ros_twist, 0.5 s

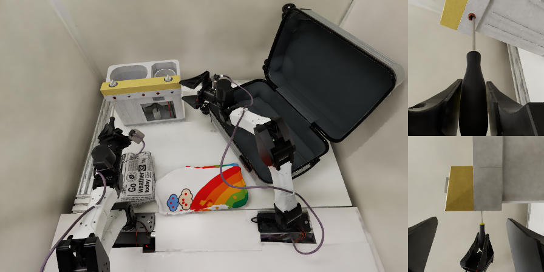R 489 87 254, 57 82 -2, -3 -1 -100, 86. L 312 369 229, 100 9 -1, 3 -44 -90, 27. Camera -174 -17 949, 53 2 -85, 1 -100 -2

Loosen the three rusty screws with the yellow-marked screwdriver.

right_twist: {linear: {x: 0.014, y: 0.027, z: -0.001}, angular: {x: 0.00, y: 0.00, z: 0.00}}
right_gripper: {position: 0.087}
left_twist: {linear: {x: 0.001, y: -0.001, z: 0.003}, angular: {x: 0.00, y: 0.01, z: 0.00}}
left_gripper: {position: 0.000}
